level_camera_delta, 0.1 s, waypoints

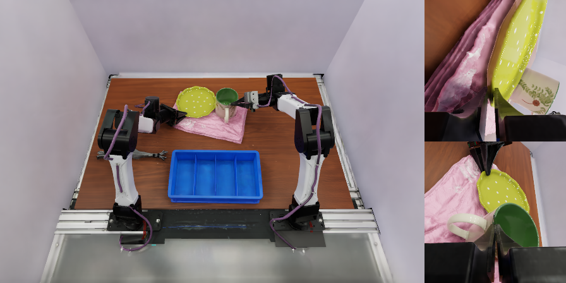R 90 812 663, -98 19 3, -10 -60 80, 1. L -138 923 691, 48 53 69, 29 -85 45, 8. Camera 947, 0 86 51, 100 0 0

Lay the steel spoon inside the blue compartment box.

R503444489503500501499 L493476504502501499492
